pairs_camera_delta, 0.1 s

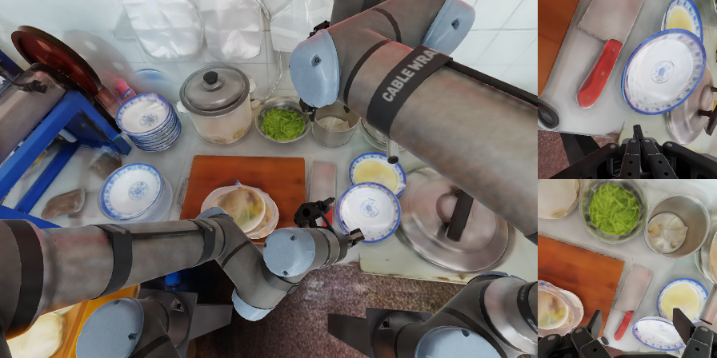R 146 -156 595, 4 45 89, 96 -25 9, 88. L 207 168 634, 59 17 79, 74 -52 -43, 0. Camera 744, -4 -45 -89

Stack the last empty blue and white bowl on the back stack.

R: position x=+0 y=+0 z=+0 | L: position x=-4 y=-14 z=+9 rotation rx=+4.3 ry=+3.0 rz=+5.5 grip=+26
